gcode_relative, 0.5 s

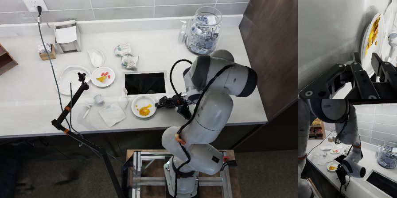R 344 118 24, -1 85 -53, 0 53 85, 26. Camera -231 168 1257, 45 0 -89, 1 -100 0

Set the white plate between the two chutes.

G91 G1 X-0.2 Y8.1 Z-0.4 A0.0 B0.0 C0.0 S26.4
